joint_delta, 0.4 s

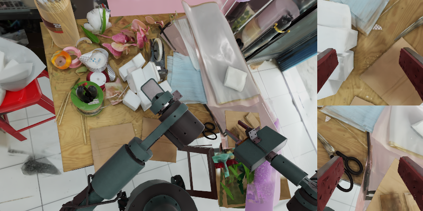R joints 126 -68 18 128 -3 -94 -127, 405 -228 112, 75 16 -64, 32 -94 14, 53. L joints -139 -109 139 -69 -30 90 4, 535 15 131, 17 -35 -92, -89 -45 0, 59. Camera 407 221 721, 21 -28 -94, -24 -94 23

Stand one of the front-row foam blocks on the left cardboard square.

R496503499500498500501501 L540453499530682501270499
